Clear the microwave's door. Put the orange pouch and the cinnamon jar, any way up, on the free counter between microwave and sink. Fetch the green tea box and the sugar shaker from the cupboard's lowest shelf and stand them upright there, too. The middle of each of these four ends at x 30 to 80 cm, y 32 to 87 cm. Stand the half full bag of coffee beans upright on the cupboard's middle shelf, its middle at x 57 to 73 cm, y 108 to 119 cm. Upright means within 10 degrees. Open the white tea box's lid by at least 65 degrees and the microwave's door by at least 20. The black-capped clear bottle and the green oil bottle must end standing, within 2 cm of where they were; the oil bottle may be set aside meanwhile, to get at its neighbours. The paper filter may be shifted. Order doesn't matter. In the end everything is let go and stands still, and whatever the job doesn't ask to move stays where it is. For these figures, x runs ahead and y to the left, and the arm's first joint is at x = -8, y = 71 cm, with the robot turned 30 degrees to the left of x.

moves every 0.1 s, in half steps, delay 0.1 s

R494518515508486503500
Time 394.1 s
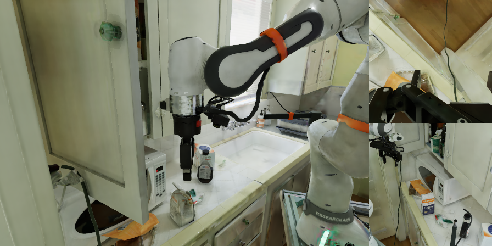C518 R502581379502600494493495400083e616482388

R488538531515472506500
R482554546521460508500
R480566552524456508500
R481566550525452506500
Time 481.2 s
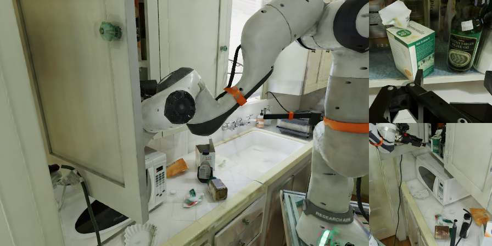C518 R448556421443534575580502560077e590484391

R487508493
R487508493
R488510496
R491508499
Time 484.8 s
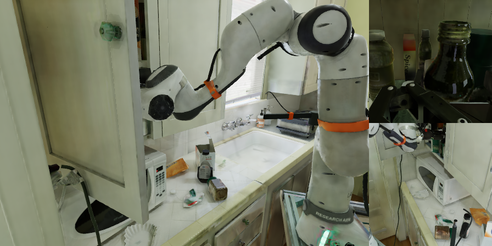C518 R437540457445508583583499555077e581488400

R478510506499492502500
R479510505499492502500
R481508506500492503500
R482508504500494503500
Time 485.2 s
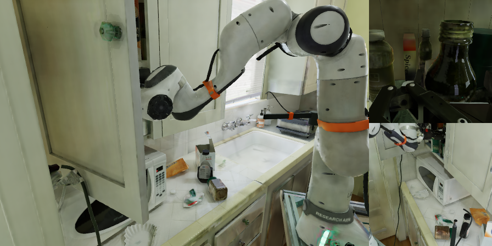C518 R436540458444508583583498556077e580488400

R486510505
R489508502
R491504499
R495500496
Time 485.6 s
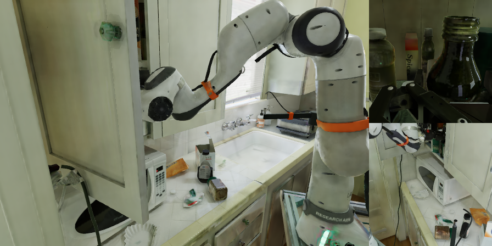C518 R434541459443507582582499557077e579489401

R498498496
R502498497
hold
R504498501
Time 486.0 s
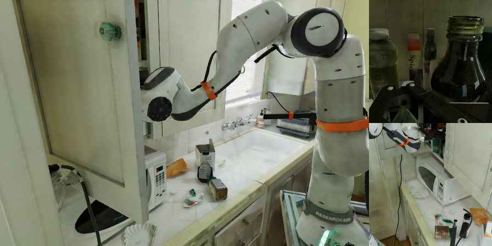C518 R433541458442507581582500558077e579489401

R504498501
R504498501
R504498501
R503498500
hold
R503498500500500500460
R503498500500500500460
R503498500500500500460
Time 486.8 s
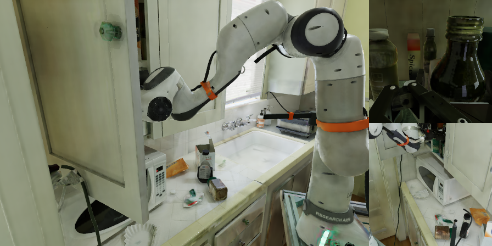C518 R434541459443507582582500558069e579489401

R503498500500500500460
R503498500500500500460
R503498500500500500460
R503498500500500500460
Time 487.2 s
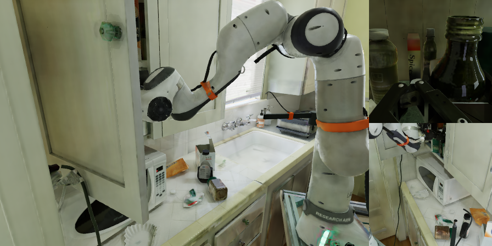C518 R434541459443507582582500558061e579489401

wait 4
R505490496
R506482495
R509476491
R509468491
R507468493
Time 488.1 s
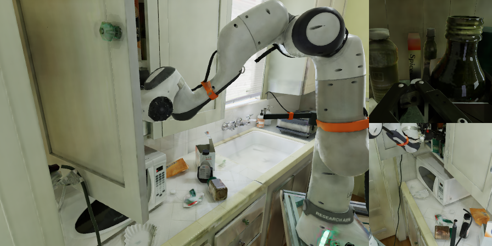C518 R434541458442507581581500558061e579489401

R508470496
R506474499
R503478500
R503480500
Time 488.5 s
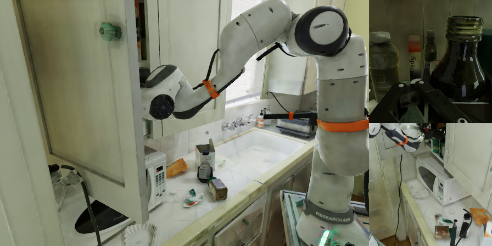C518 R435540457442507581581500558061e580488401

R502480501
R502480501
R500484500
R497492500
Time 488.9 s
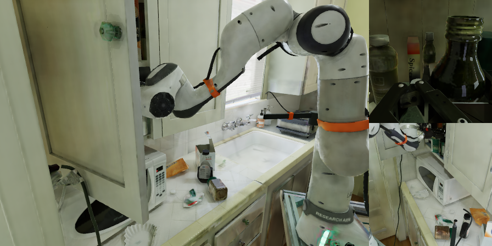C518 R435537457443507582582500558061e581488400

R496498499
R494502501
R494502501
R496502502
R496502502
R496502502
R494502501
R494502501
R494502501
R494502501
R497502500
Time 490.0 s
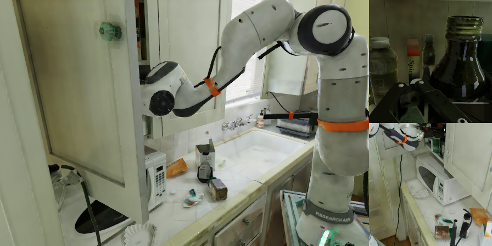C518 R435537457443507582582500558061e581488400

hold
hold
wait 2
R473500513501494498490
R447502526501490498490
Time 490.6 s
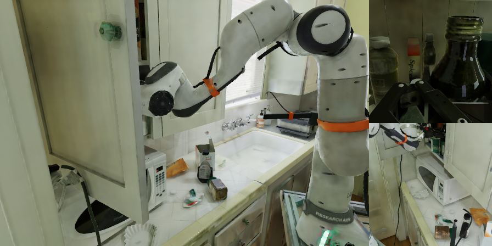C518 R435537457442507581582500558061e581488401

R442502529501488498490
R434500536503488500490
R437500533504488501490
R440500528503488502490
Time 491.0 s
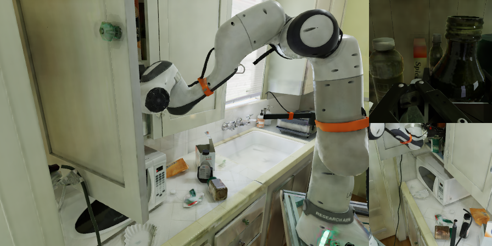C518 R427538462439509578579500562061e576491404

R446500523503488502490
R457498515504490501490
R465500514504492501490
R472502512504492501490
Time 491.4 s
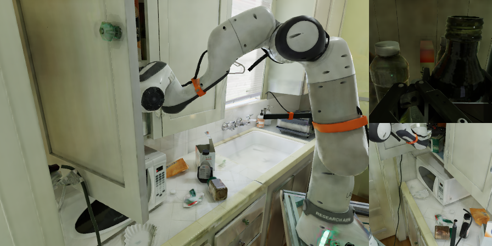C518 R421538465436509576576500564061e572493407

R475504511504494501490
R476506512504494501490
R478506514504494501490
R476506512504494501490
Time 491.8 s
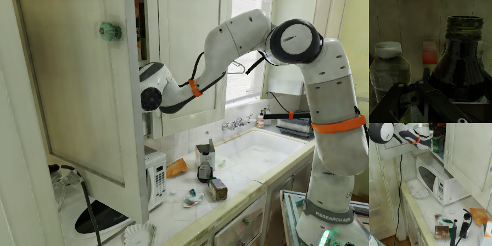C518 R419539466435509575576500565061e570495408

R481504509
R486502505
R490500500
R493498500
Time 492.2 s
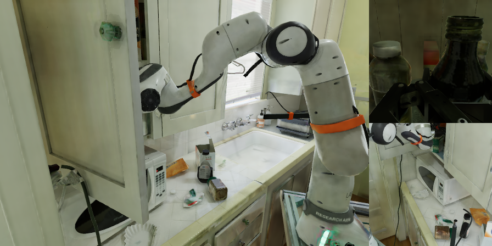C518 R417539468434508575575499566061e569496409

R496498499
hold
hold
R499500494
